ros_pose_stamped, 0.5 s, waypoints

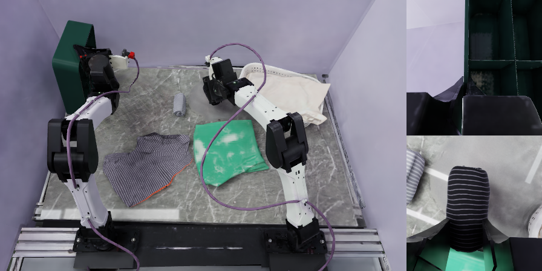R 535 -44 100, 65 26 -72, 39 -92 1, 37. L 560 419 306, 87 49 5, -3 17 -99, 3. Camera -147 22 964, 50 -2 -87, 0 -100 3
right_pose: {position: {x: 0.5349, y: -0.0439, z: 0.1003}, orientation: {x: -0.908, y: -0.186, z: -0.369, w: 0.068}}
right_gripper: {position: 0.0367}
left_pose: {position: {x: 0.5600, y: 0.4194, z: 0.3056}, orientation: {x: -0.564, y: 0.393, z: -0.313, w: 0.655}}
left_gripper: {position: 0.0026}

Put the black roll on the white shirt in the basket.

right_pose: {position: {x: 0.5360, y: -0.0370, z: 0.1370}, orientation: {x: -0.898, y: -0.179, z: -0.394, w: 0.078}}
right_gripper: {position: 0.0266}
left_pose: {position: {x: 0.5602, y: 0.4194, z: 0.3053}, orientation: {x: -0.559, y: 0.397, z: -0.316, w: 0.656}}
left_gripper: {position: 0.0000}
